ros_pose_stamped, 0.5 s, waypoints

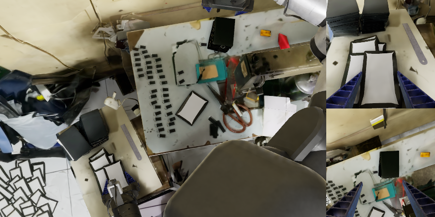R 372 -505 192, 15 -20 -97, -82 -57 -1, 83. L 291 133 -89, 74 -32 -60, -43 -90 -5, 73. Camera 179 -5 1042, 14 -15 -98, -74 -67 0
right_pose: {position: {x: 0.3718, y: -0.5053, z: 0.1919}, orientation: {x: 0.879, y: -0.461, z: 0.114, w: 0.054}}
right_gripper: {position: 0.0834}
left_pose: {position: {x: 0.2914, y: 0.1326, z: -0.0891}, orientation: {x: 0.869, y: -0.208, z: 0.443, w: 0.077}}
left_gripper: {position: 0.0726}

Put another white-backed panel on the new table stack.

right_pose: {position: {x: 0.3717, y: -0.5054, z: 0.1918}, orientation: {x: 0.878, y: -0.461, z: 0.114, w: 0.054}}
right_gripper: {position: 0.0840}
left_pose: {position: {x: 0.2918, y: 0.1325, z: -0.0716}, orientation: {x: 0.868, y: -0.208, z: 0.443, w: 0.078}}
left_gripper: {position: 0.0622}
